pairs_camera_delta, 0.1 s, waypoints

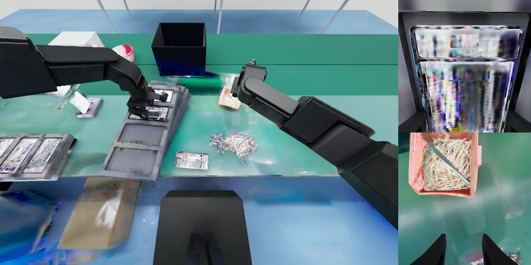R 188 -163 561, 11 11 99, 95 26 -14, 34. L -220 -92 538, 0 51 86, -8 86 -50, 73. Base. Camera 573, 0 -49 -87

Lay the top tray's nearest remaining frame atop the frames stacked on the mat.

R: position x=+0 y=+0 z=+0 rotation rx=-0.7 ry=-0.2 rz=+0.0 grip=-1 | L: position x=+6 y=-20 z=-27 rotation rx=+0.3 ry=+0.2 rz=+0.4 grip=-10 | base forward=+0 left=+0 turn_left=+0.0
